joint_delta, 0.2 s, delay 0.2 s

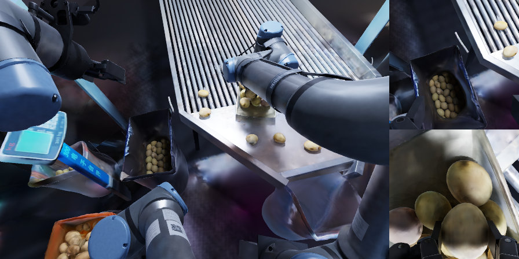R joints -68 -122 -88 -61 90 -135, 667 -127 76, -1 0 -100, 41 91 0, 48. L joints -45 -53 -111 -85 70 41, 370 306 418, 46 -2 -89, -1 -100 2, 87. Camera 67 -1 755, 47 14 -87, 16 -98 -7

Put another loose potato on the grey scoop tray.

R500507507485500500533 L500500500500500500501
